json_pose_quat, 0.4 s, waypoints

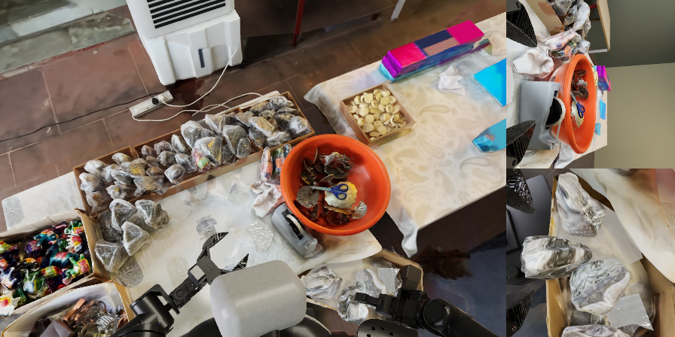R 133 -390 62, 16 22 -96, -40 -88 -26, 92. L 341 30 178, 66 -74 -14, -75 -66 -6, 92. Camera 40 10 1389, 42 -3 -91, -5 -100 1
{"right": {"position": [0.133, -0.390, 0.062], "rotation": [0.124, -0.968, 0.212, -0.053], "gripper": 0.092}, "left": {"position": [0.341, 0.030, 0.178], "rotation": [0.249, 0.678, -0.331, 0.607], "gripper": 0.092}}

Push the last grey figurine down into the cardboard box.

{"right": {"position": [0.119, -0.394, 0.042], "rotation": [0.150, -0.965, 0.209, -0.046]}, "left": {"position": [0.341, 0.031, 0.178]}}
